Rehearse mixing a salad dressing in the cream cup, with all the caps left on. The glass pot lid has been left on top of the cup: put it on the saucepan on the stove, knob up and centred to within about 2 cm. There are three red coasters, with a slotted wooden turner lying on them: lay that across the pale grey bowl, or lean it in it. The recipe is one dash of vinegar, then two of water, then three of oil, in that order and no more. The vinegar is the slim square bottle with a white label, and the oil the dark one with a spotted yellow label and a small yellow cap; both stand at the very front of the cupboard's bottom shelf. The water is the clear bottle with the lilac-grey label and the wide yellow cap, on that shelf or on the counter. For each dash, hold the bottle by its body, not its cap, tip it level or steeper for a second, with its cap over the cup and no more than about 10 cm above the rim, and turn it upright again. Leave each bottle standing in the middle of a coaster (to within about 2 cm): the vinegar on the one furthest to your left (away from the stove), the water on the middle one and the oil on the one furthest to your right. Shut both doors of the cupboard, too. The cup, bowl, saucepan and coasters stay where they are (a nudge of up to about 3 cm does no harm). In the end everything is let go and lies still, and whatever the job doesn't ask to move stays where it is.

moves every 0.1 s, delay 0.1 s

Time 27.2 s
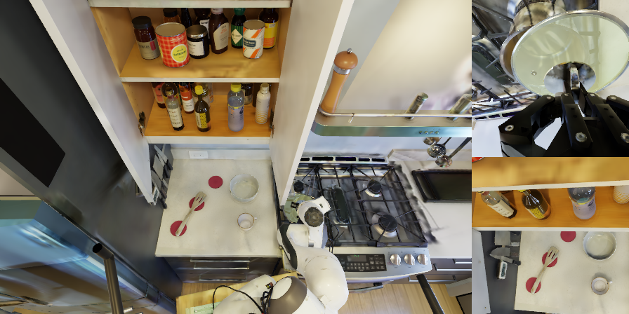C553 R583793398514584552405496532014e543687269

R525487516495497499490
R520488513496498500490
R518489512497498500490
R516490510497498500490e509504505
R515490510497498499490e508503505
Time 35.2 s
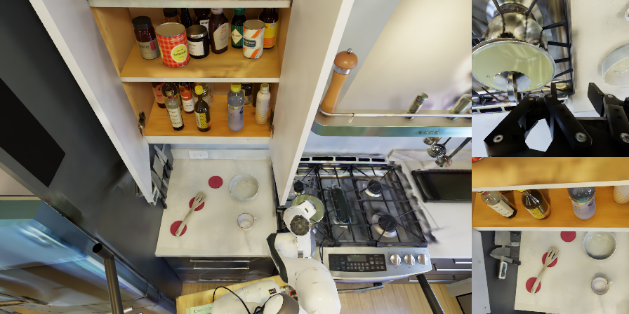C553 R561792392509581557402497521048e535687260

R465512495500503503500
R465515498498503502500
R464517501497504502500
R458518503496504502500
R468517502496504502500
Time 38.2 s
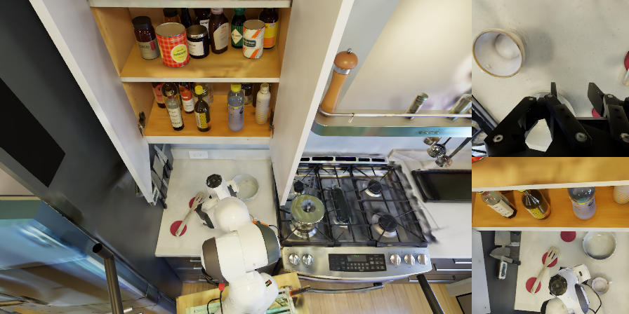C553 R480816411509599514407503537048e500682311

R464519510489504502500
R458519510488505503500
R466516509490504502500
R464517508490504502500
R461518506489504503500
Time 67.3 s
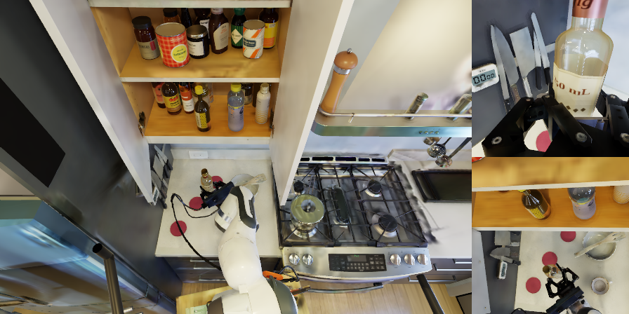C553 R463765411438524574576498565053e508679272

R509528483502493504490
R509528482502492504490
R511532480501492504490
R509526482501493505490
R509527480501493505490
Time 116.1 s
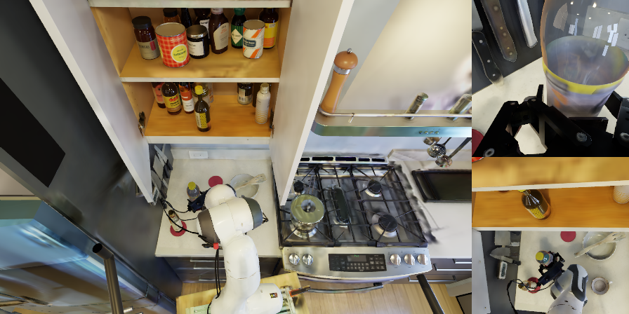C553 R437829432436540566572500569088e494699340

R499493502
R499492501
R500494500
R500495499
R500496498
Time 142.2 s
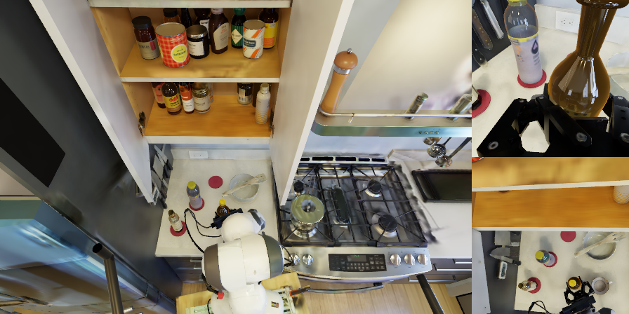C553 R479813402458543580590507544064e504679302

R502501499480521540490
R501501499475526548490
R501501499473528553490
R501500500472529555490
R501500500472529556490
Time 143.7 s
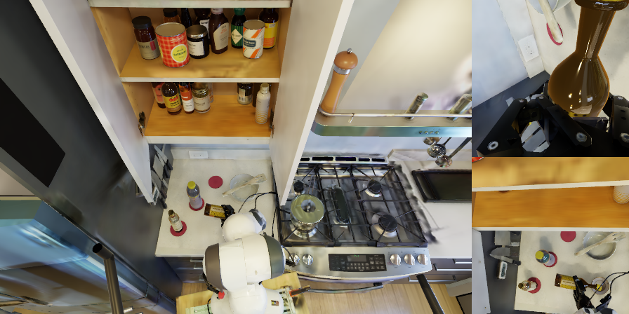C553 R480813402459543580480582446064e504679302

hold
hold
hold
hold
hold
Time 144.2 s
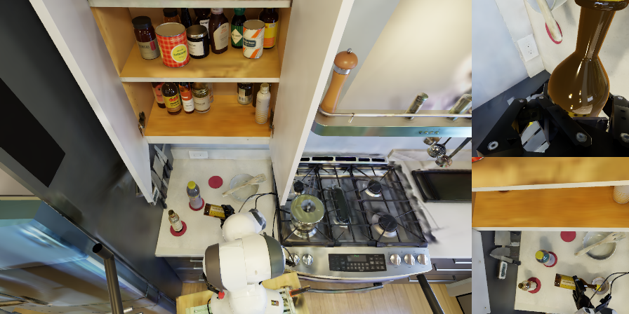C553 R479813402458543580479581445064e504679302

hold
hold
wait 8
R501501500503495491490
R500501500508491483490
R501500500515484469490
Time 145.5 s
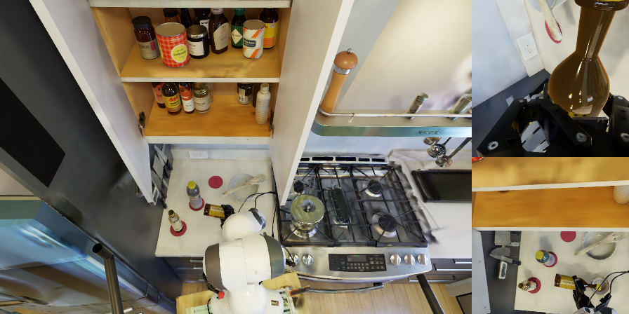C553 R479813402457544579485583446064e504679302

R501500500520478459490
R501500499524474451490
R500500500527471446490
R500500499528470444490
R500500500528470443490
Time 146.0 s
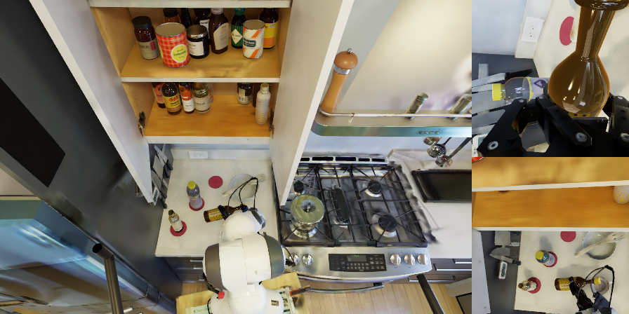C553 R479813402457544579548585479064e504679302

R502500500529470443490
R502500500529470442490
R503500500528472445490
R502500500526474448490
R502500500521479458490
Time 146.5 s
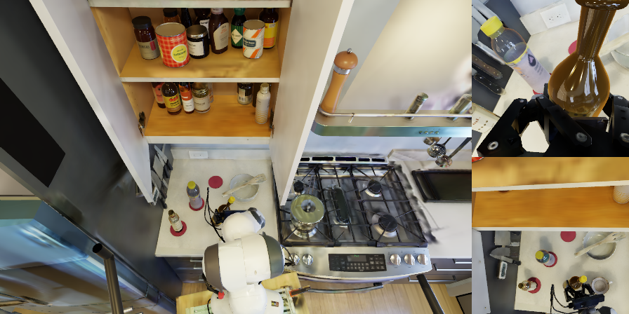C553 R479813402456544578589533531064e504679302

R502500499517483466490
R498495509511490478490
R495491519507495487490
R490485531504498493490
R487482540503499496490
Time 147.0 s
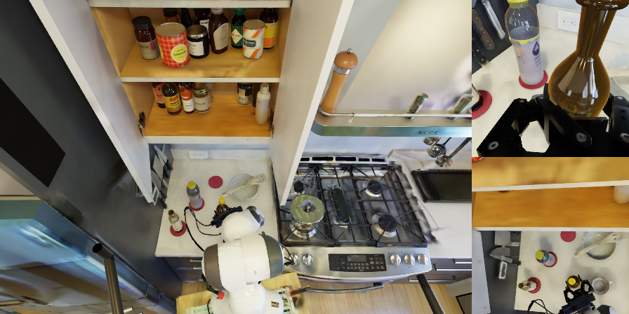C553 R477810406456544578588502548064e504679302

R488486535
R487489537
R487493539
R485493543
R487498534498502501490
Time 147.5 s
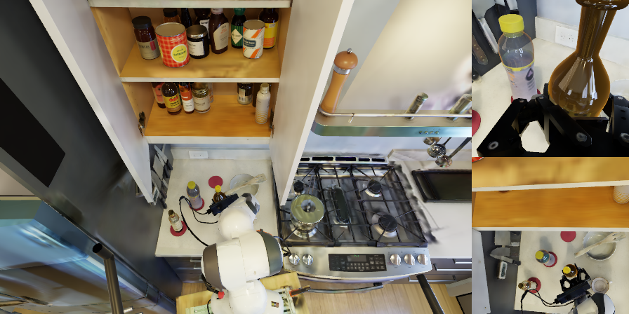C553 R474802419457542580587498549064e503679304

R487500536497502502490
R488502539497502502490
R489501545497503502490
R490503538498502501490
R490509541498502501490
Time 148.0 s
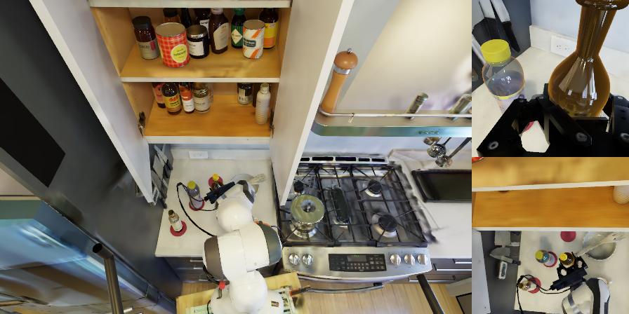C553 R471797433458542580588498547064e503681311

R490514543497502502490
R490517548497502502490
R491517540497502501490
R491524541498502501490
R491529542
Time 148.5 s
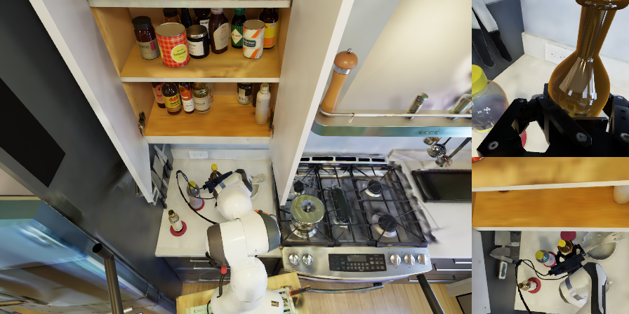C553 R469797447459543581589499546064e504686322

R492534546
R494532538
R495537538e496530544
R495541538498502499490e493533544
R493545539
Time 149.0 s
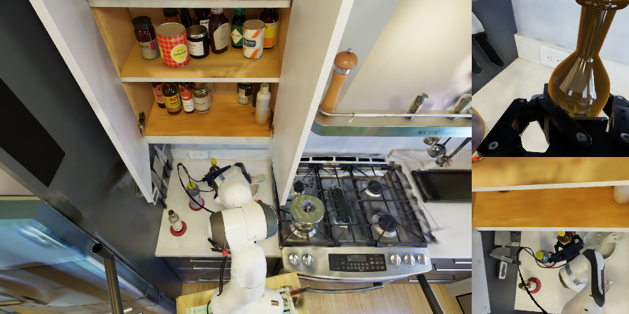C553 R467804459459542581589500545064e504693334

R492548537
R493549532
R496547527
R498539519
R499535513
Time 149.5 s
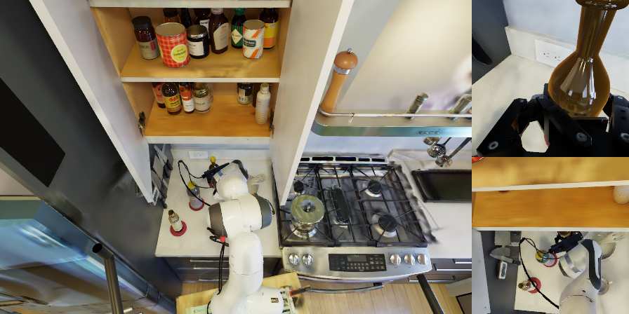C553 R465815469459543580589501545064e502702345

R499531508
R498529505
R498527503
R498526502e493514511
R498522502e492512509
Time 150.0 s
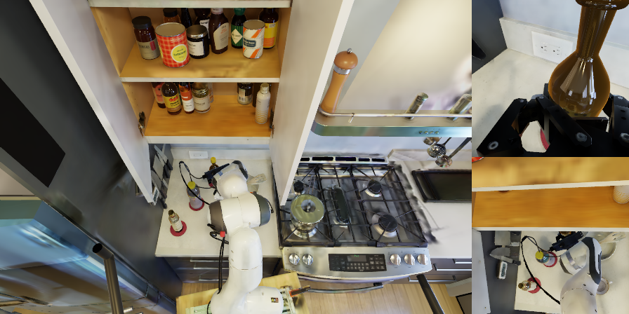C553 R465821471460545580589500545064e501706348

R498521502
R497521501
R497522501
R498520501
R499518501
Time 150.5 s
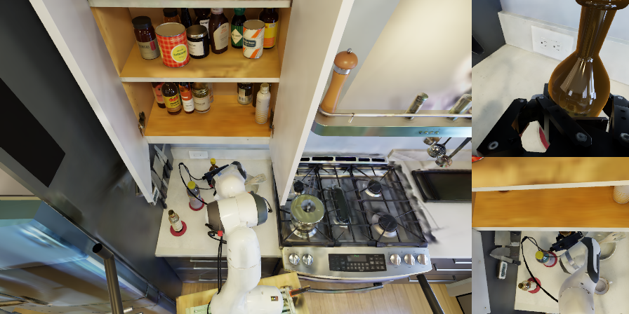C553 R464823471460545580589499545064e499708349

R499516501
R498514501
R498514501
R498514501
R498513501
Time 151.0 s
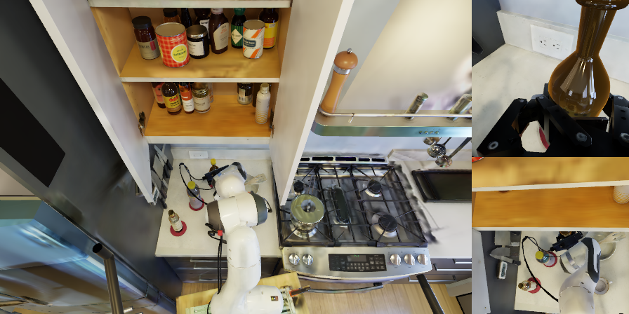C553 R464825471460544580590500544064e499709350

R499510501
R500505501
R501503500
R501503500
R501503500
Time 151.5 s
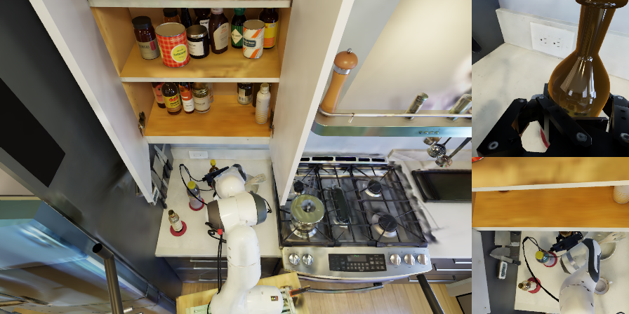C553 R464827472460544581590500544064e499710351

R501503500
R501503500
R501503500
R501503500
R501503500
R501503500
R501503500
R501503500500500500524
R501503500500500500524
R501503499500500500524
R500502499500500500517
R499499497500500501508
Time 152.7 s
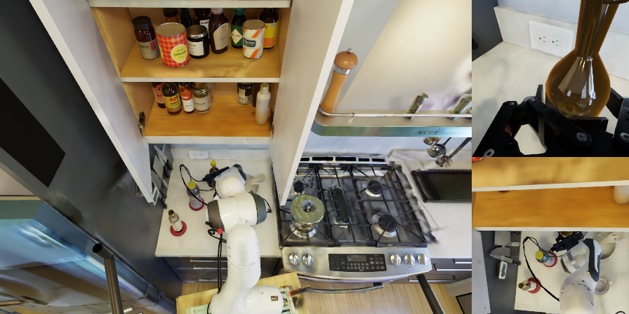C553 R465828472461544581590499544088e499711352

R498495497
R498495497
R499495497
R499495497
R499495497
R499495497
R499496496
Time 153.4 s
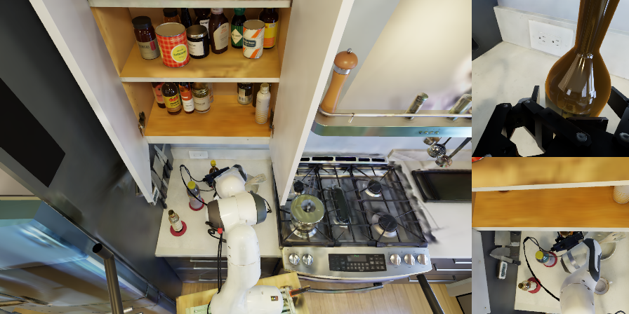C553 R464828473460543581590499544088e499711351

R503490487
R508485477
R515473464
R519462455499500500500
R517448451501496496500
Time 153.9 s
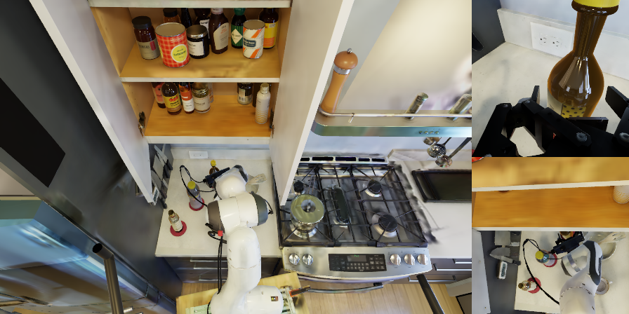C553 R467823467461544581590499544088e500704346

R513437450503491493500
R507428451505486488500
R504425452505484486500
R502424453505483484470
R501424454506482482470
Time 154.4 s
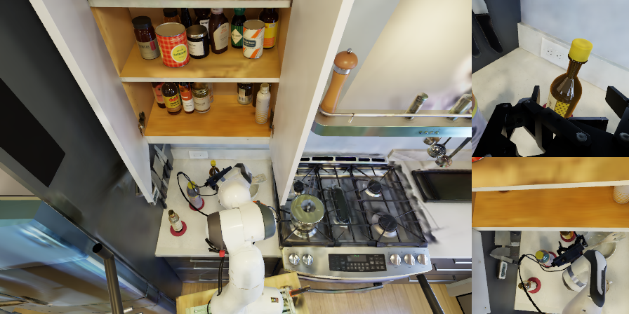C553 R470799453455544578581484556085e503689326

R502425455507482481462
R503426456507482481472
R504427456507483481471
R505428456508483481481
R506428455508484481481
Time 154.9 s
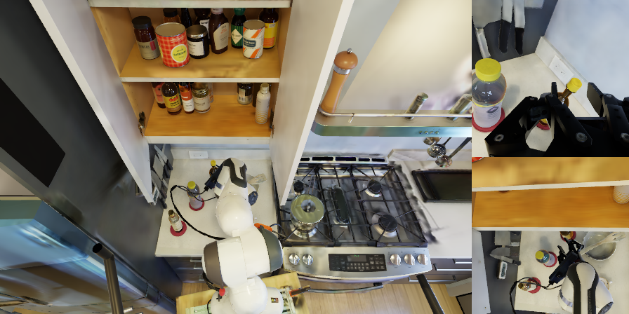C553 R470771439447547571558460570037e504679299

R507429454509484481490
R510430452509485482483
R511430450509485482492
R514433448509485483487
R516434446509486483494
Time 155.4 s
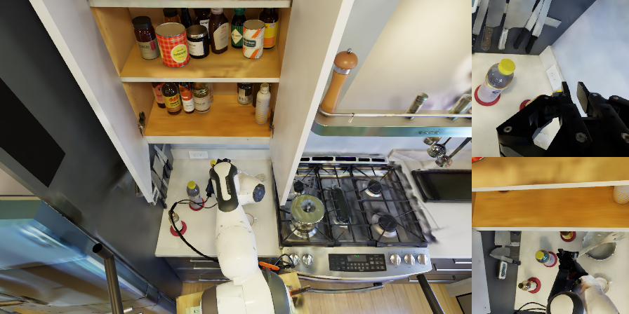C553 R473745424445551566530439573017e504680271

R519437444508487484491
R521438443508487484495e496529428
R524440443508488484493e495532434
R526441443508489484500
R529444443508490484495
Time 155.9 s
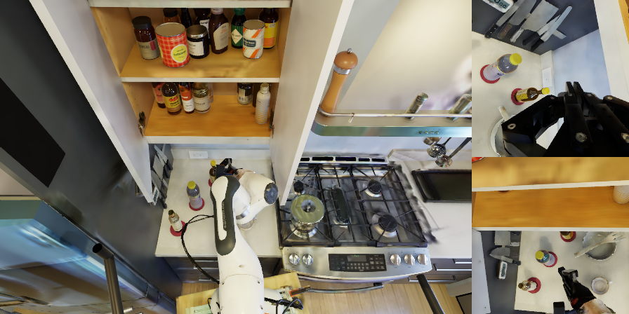C553 R480722405444555562503426568005e503689246

R532445443508491483500
R536445445509492483500
R539444447510491483500
R543444450511490483500
R547445452512490483500
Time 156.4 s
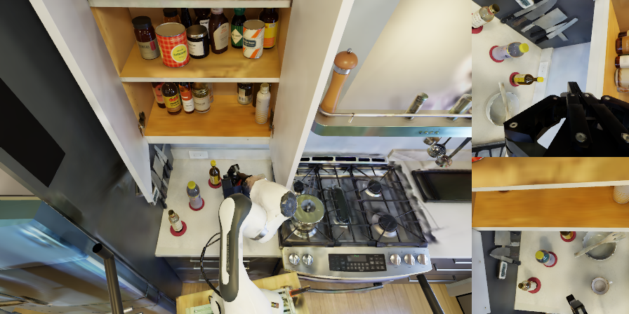C553 R491704384448558563480420557002e502700230

R552446456512490483490
R556448459513490482498
R561449463514489482498
R565450467515489482500
R561455475514489483500
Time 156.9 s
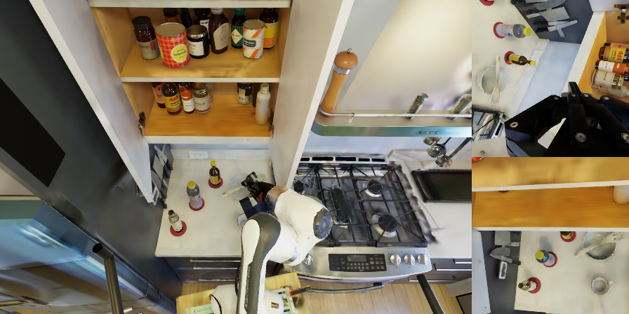C553 R510687367451556567458418538000e505707224

R556461482513490485500
R551465488512491486500
R539474494508493489500
R541475497509493489500
R545475499510493489500
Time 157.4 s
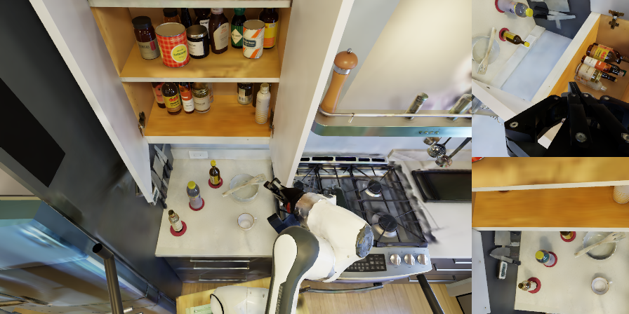C553 R525677361451551571445419520000e512708223

R550473499511493488500
R555473502512493487500
R557473505513492486500
R552475508512493487500
R553476515513493486500
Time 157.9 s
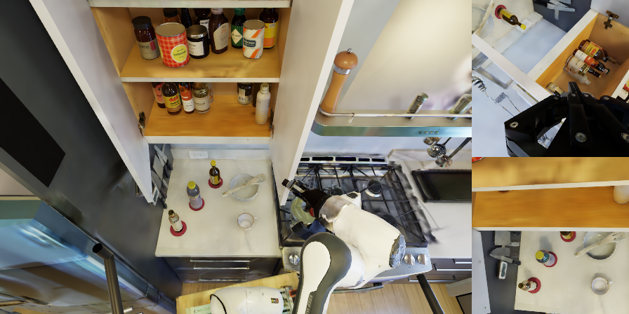C553 R539669359449543575435424500000e521708224

R553478521514494486500
R544482521511496488500
R539486528511498489500
R533489533510499489500
R529491532508500490500
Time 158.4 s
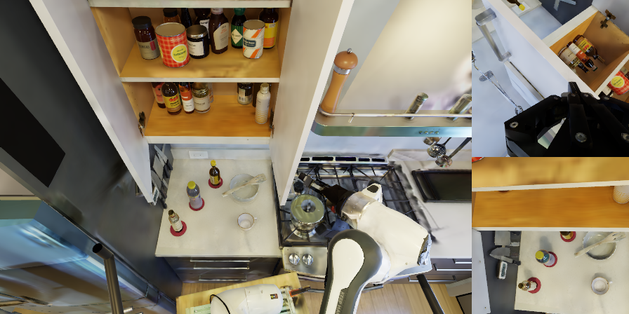C553 R550665363447536577429432482000e530707227

R523494531506501492500
R518496529504502493500
R515497526503502494500
R514498524502503495500
R513499523502503495500
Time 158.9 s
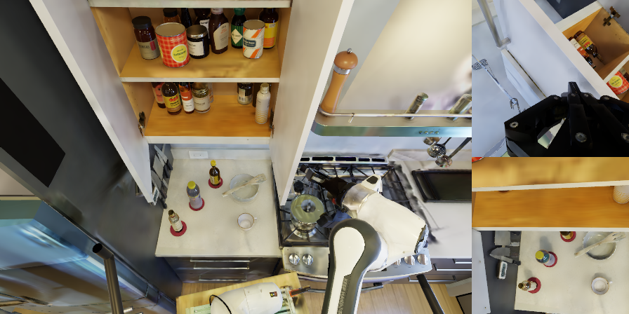C553 R551666370447534577426436477000e534706230

R513500522502503496500
R512500521502503496500
R511500521502502496500
R511499519502502496500e508494510
R512498517502502496500
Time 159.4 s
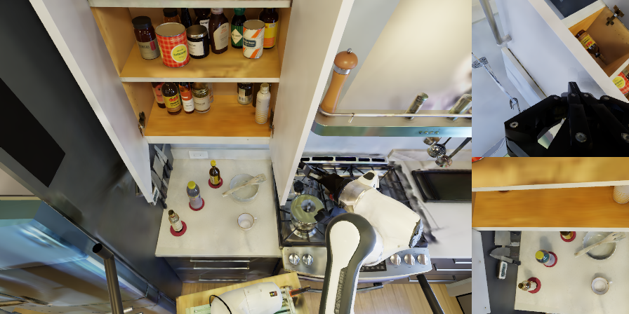C553 R550667373447534577426437477000e535705231

R513497515502503497500
R514498513501503497500
R515498512501503497500
R515498511501503497500
R513498510501502497500
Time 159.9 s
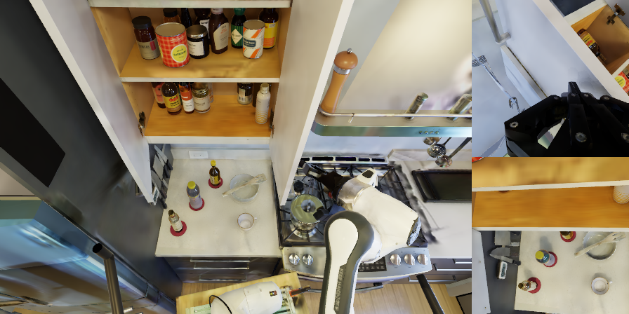C553 R551667375448534578425438477000e536705232

R509497507501502497500
R506496504
R503496502
R502498500
hold
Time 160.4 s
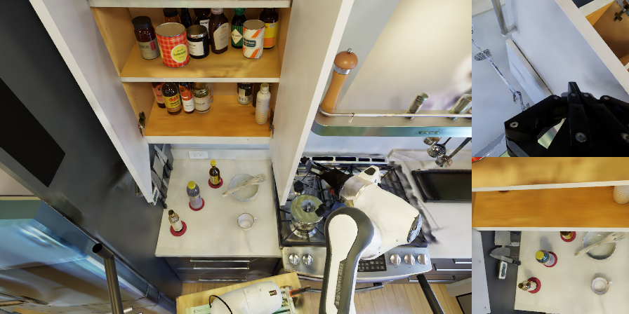C553 R553666377450534580423440478000e536704233

hold
R499501498
R498501498
R498501498
R498501498
R498501498
R499501498
R498501498
R490499497500499499500
R482498496500499498500
R470497494501498496500
R462497493501498494500
R455497494502498493500
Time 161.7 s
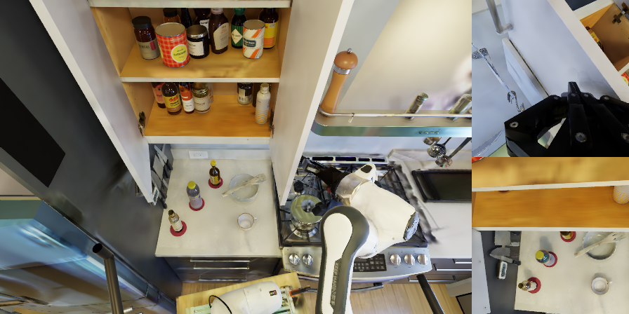C553 R548664377450536579421444476000e535704233

R450497495503498493500
R457498497503499495500
R457498500503499495500
R457497503503499495500
R456496505503499495500
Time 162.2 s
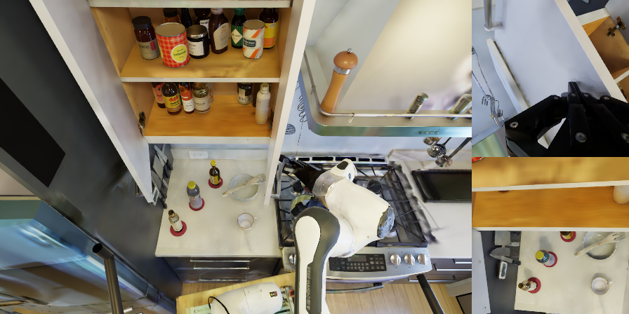C553 R531662376451539578417453471000e531704231

R453496509503499495500
R452495512503499495500
R453495514503499495500
R454494518503499495500
R455494523503499495500
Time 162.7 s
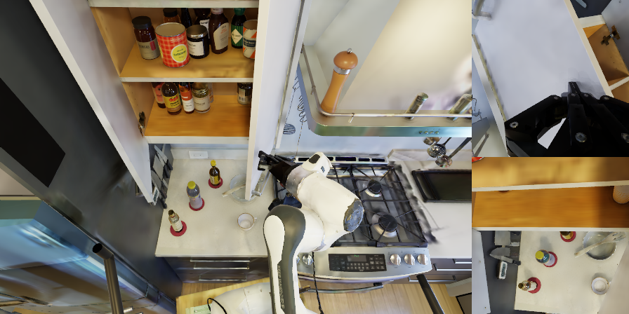C553 R513659379453541578413464466000e528702232

R456493526502499495500
R457493530502498495500
R458491532502498495500
R460489534502498495500
R463487537502498494500
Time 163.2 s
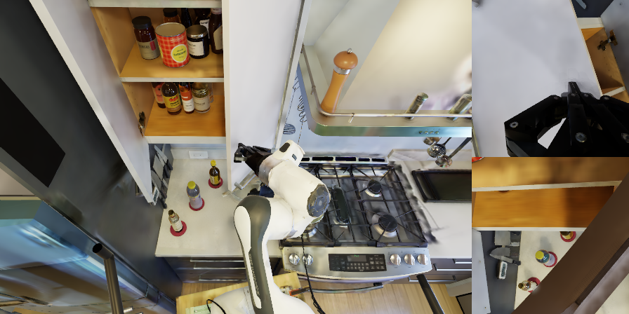C553 R497658388454543578411473463000e526696237

R465486540503498494500
R467486541503498494500
R469486544503497493500
R470485546503497492500
R472484547503497493500
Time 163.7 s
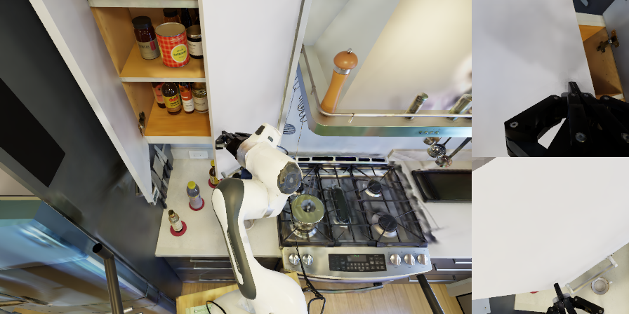C553 R486656399455545578411481459000e524690247

R474484550503497493500
R476484551504497492500
R480485548504497493500
R482484550504497493500
R484484549503497493500
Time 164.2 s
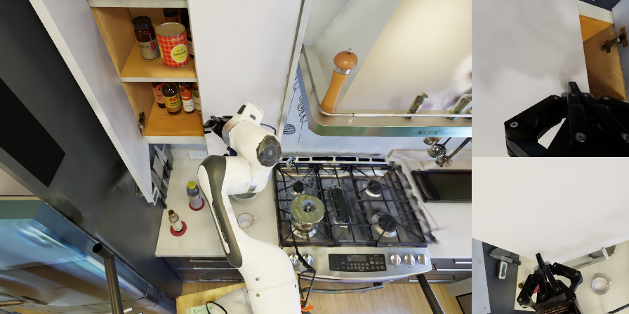C553 R477653414457547577411491455000e521683261

R489485540503498495500
R492486537503498495500
R495488533503498496500
R497489528502499496500
R497490526502499497500
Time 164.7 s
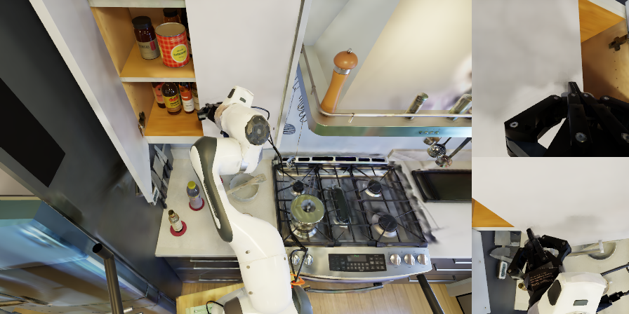C553 R474651425458547577412498453000e517679272

R498491523502499497500
R498492519
R499493516
R499493515501499499500
R499494511
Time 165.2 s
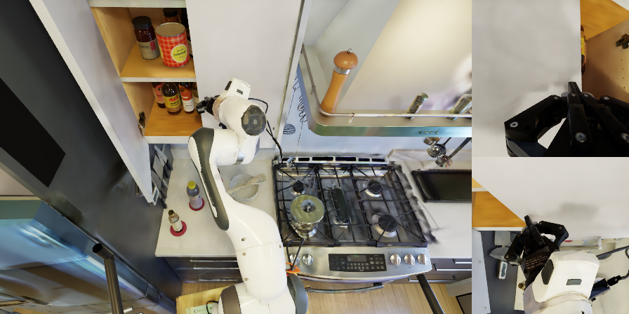C553 R473649431459547578412501453000e515678278

R499495510
R499495510500499499500
R499496509
R499496509
R500497507
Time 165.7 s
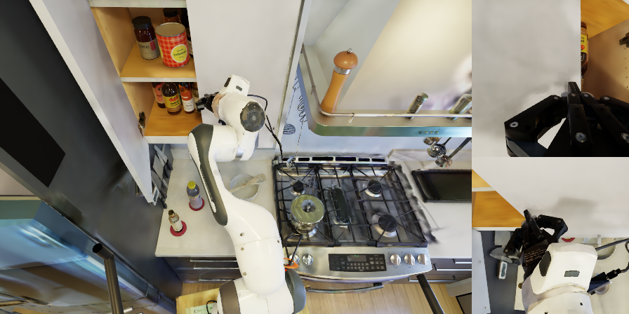C553 R472649433459547578412503453000e515678280

R500497506500498499500
R500498504
R499498503
R499498503
R499498503
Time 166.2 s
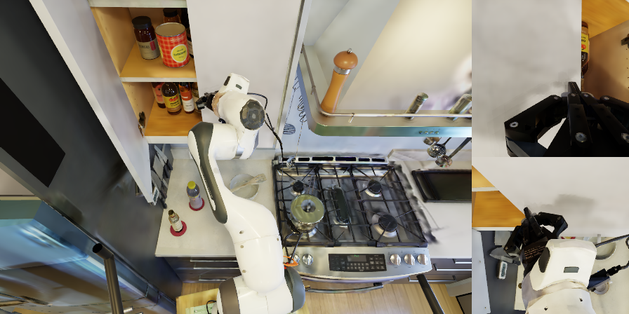C553 R473648434459547578412504452000e514678281

R499498503
R499498503
R499499503
R499499503
R500499503
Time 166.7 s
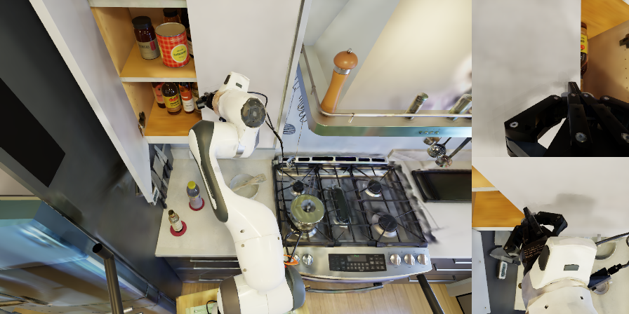C553 R472648434458548577413504451000e515678282

R500500503
R500500503
R500500503
R500500503
R500500491
R499500479
R493498466502500498500
R487496453503500495500
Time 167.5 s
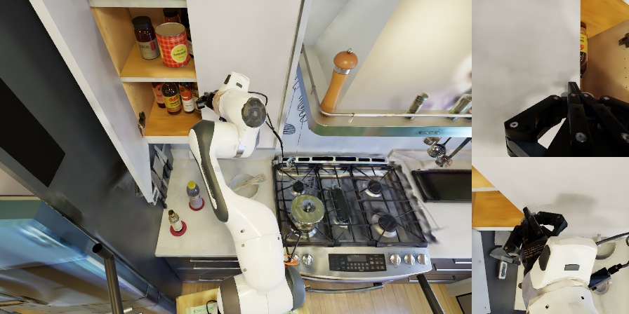C553 R472647433458547577413504450000e515678280

R479496445505500490500
R475497443507501488500
R475499445507501487500
R475501449508502487500
R476501451508502486500
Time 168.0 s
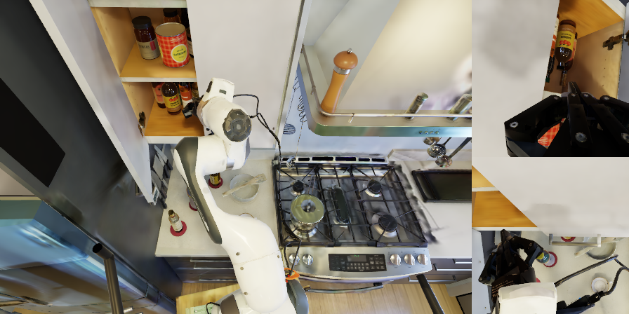C553 R462641418461546580417520448000e516679272

R476501453509502486500
R484504463507503490500
R484503463507503490500
R484503462508503489500
R479501458509502487500
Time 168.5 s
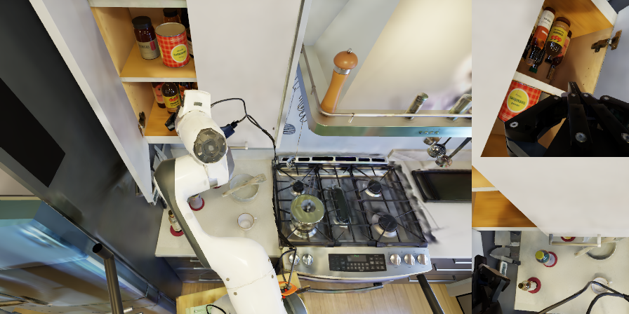C553 R453638406465544583422536448000e515681264

R485503465507503490500
R484503463508503490500
R484503462508503489500
R479502458509502488500
R485504466507503491500
